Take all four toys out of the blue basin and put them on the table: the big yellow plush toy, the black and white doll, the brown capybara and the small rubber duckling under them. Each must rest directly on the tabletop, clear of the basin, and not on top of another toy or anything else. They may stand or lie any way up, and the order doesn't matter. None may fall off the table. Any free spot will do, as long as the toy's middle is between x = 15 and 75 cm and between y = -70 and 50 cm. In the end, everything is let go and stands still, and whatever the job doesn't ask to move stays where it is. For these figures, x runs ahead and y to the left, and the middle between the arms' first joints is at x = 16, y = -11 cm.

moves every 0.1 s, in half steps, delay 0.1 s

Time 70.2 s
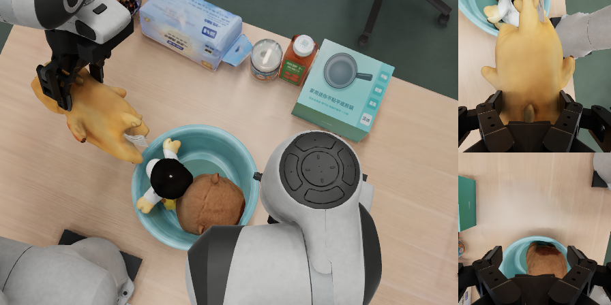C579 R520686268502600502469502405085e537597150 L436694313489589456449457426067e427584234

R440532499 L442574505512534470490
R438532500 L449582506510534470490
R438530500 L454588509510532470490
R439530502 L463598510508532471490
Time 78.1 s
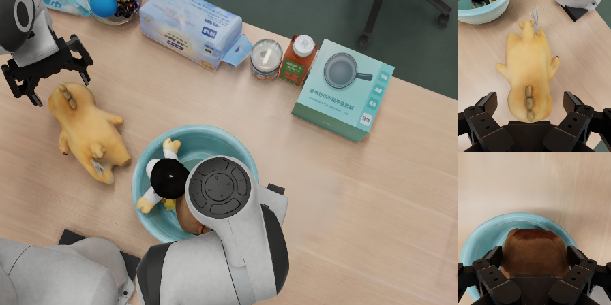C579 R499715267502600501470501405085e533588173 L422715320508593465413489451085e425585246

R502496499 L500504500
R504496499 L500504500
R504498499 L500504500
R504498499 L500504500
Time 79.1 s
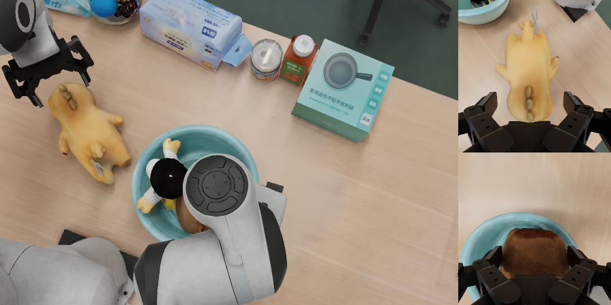C579 R499715267503600500471501404085e532588173 L422716320508593464413489451085e425585247

hold
hold
hold
hold
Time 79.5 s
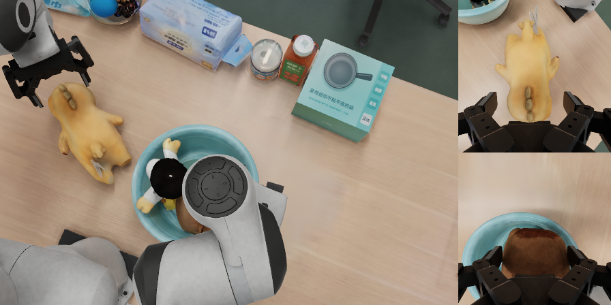C579 R499714267504600501471502404085e531589172 L422716320508593464413489451085e425585247

hold
hold
hold
R502502499502500499460
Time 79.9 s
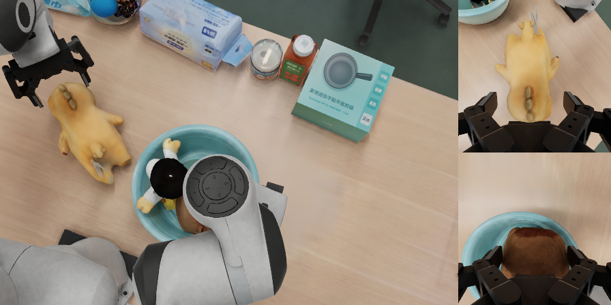C579 R499714267503600501471502404085e531589172 L422716320508593464413489451085e425585247

R502502499502500499460
R502502499502500499460
R502504499500500500460
R502504499500500500460
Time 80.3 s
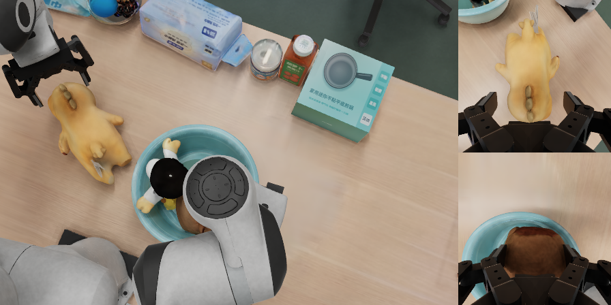C579 R499714267503600501471502404072e531589171 L422716320508593464413489451085e425585247

R502502499500500500460
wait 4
R500472500 L514496491503492503500
R500442500 L527490481507484506500
R500412500 L541486472508478510500
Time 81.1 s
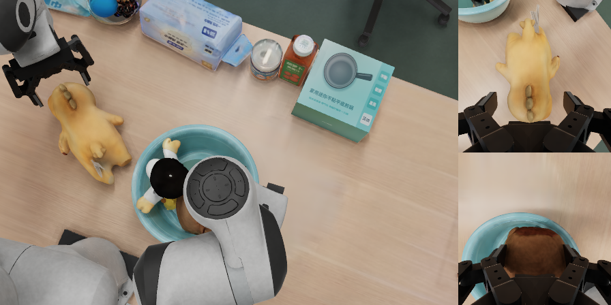C579 R500714267503600501471502404072e531589170 L422716320508593465415488450085e425585246

R496412501 L537484469509482507500
R491398504 L541478461512482508500
R487394501 L541474457514480510500
R487386501 L546472453515478511500
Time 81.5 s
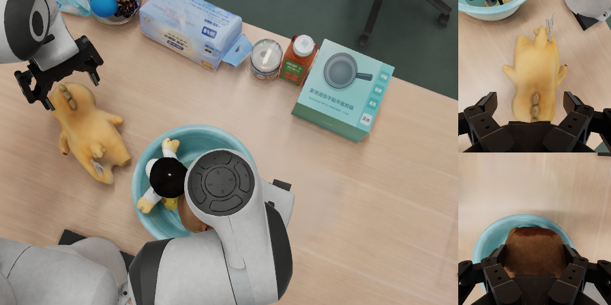C579 R501704267504600501470502405072e532592163 L427715319506594467421484441085e425585243

R490404502 L537476456512484510500
R493400503 L537476456512484510500
R496398501 L537476456512482510500
R499388503 L541476455515478511500
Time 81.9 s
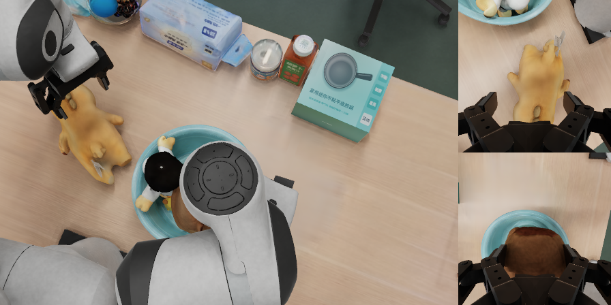C579 R499692266502600501470502405072e532595156 L433713315504596471428482432085e425584234

R500404504 L532480460514484510500
R504398505 L533480458515482511500
R508396505499498498490 L535480457515482511500
R513386506 L540478453514478514500
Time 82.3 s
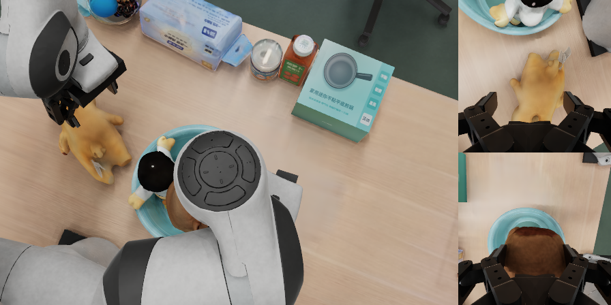C579 R499680266501600501470501405072e533597152 L438711312501597475437481425085e425585226

R513404506 L532482460512484510500
R542422514 L537480456512482510500
R569442519 L540480453515478511500
R587454521 L544478451513476512500
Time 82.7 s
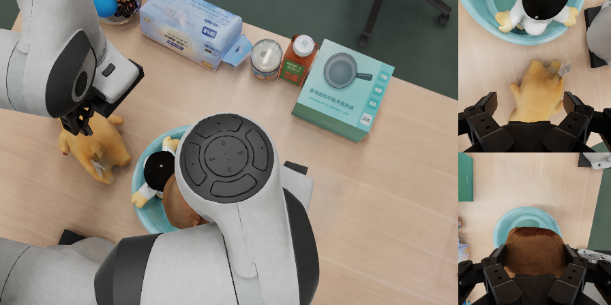C579 R500669267500600501471501404072e534597151 L444708308496598480446481418085e425586219

R594482522 L547478448513476512500
R594506522 L548476446512476510500
R595530520 L547476444512476510500
R575530517 L535480452510482505500
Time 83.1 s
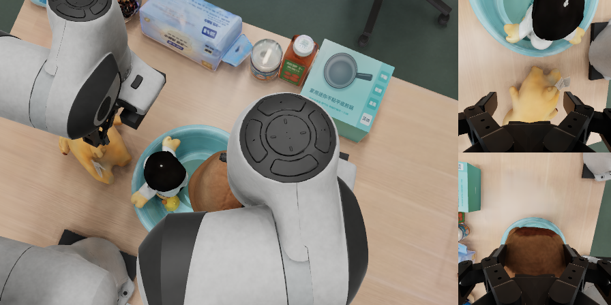C579 R512668270500600500471500404072e535597152 L450706304490598485458482411085e425588212

R575536519 L534482453509480507500
R576540520 L533482451509478507500
R584544524501500497490 L538480449510476509500
R572534520 L532484454508482505500
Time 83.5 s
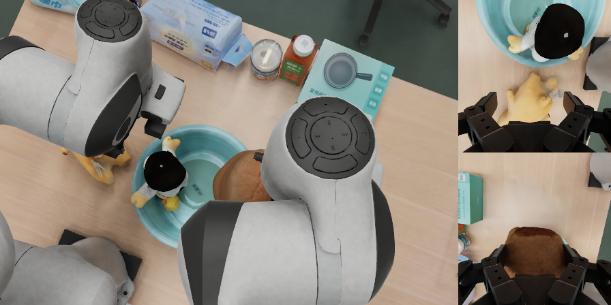C579 R521676271500600500471500404072e534596152 L456704301486598488469484406085e425590207

R572538522 L532482454509480507500
R574542526 L532480454509478507500
R580550530 L535478451510476509500
R568542528 L529480457509480507500
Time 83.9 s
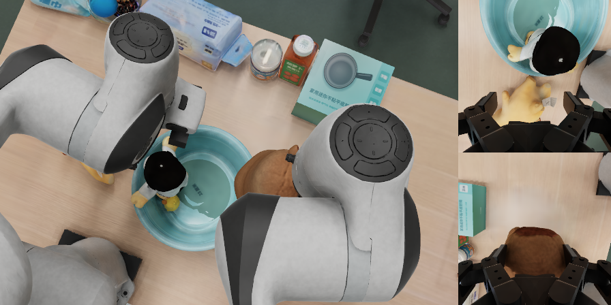C579 R530682273500600501471501404072e533596154 L461702296482598490480486403085e425592203

R570546527 L531478458509480507500
R573550528 L534476459509478507500
R580556530 L539474457510476509500
R567546526 L533476462507480508500
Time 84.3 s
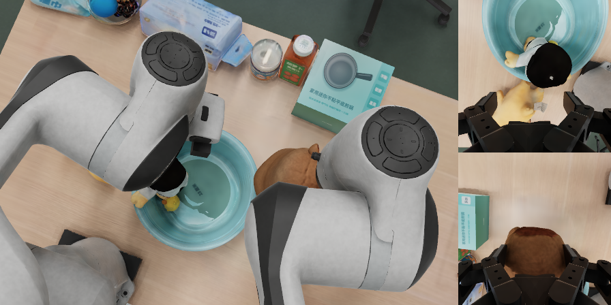C579 R539690275500600502470501404072e533593159 L466701292477597493490490401085e426593201

R565552525 L533478462507480508500
R566558527 L534478459507478508500
R568562528 L535480457508476510500
R559554525 L530482461507480508500
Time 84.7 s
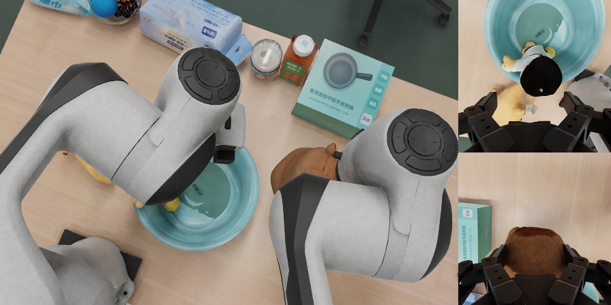C579 R547698277500600502470502405071e534590165 L472699288472596494501494400085e427593199

R546554521495498498490 L523492466505484507500
R535550519495498498490 L516502468503488503500
R526548518 L510508470501488504500
R523542515 L507510474501490502500
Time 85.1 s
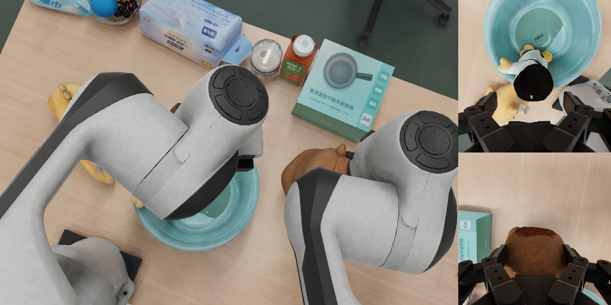C579 R552706278500600501470501405071e535588173 L476698285469595496508499400085e428594198

R523536515 L505510474499490503500
R522530513 L504510477498492501500
R522526513 L502512478498492501500
R522524513 L502512478496494501500
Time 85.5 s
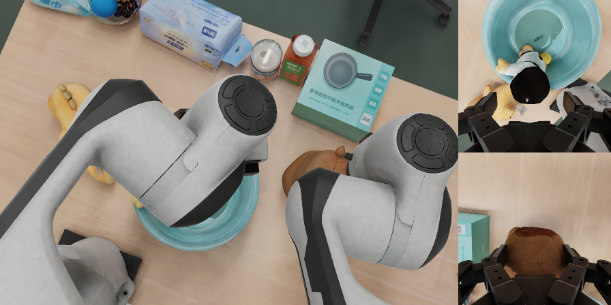C579 R553711278500600500470500405071e537586178 L477699284468595497511501401085e428594198

R520522514 L502514478496494501500
R520522514 L502514478496494501500
R518518514 L501514480496494501500
R518514513 L500512483496494500500
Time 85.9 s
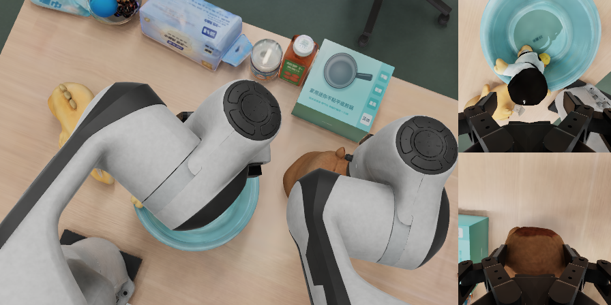C579 R554713278500600500470500405071e538586181 L477700283467594497513501401085e429594198

R516508513 L501510485
R516506513 L499508485
R516506513 L499508485
R516506513 L498506488
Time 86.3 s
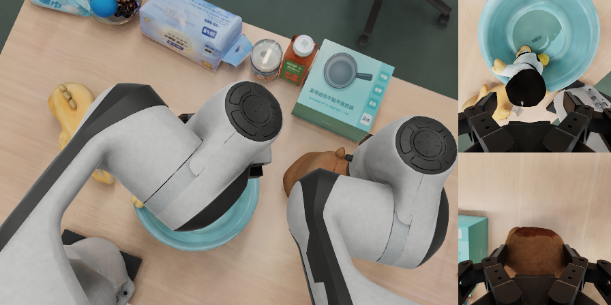C579 R554714279500600500470500404071e538586182 L478700282467594496514501401085e429594198

R513506512 L498504490
R510504509 L500502494
R505504509
R502502506
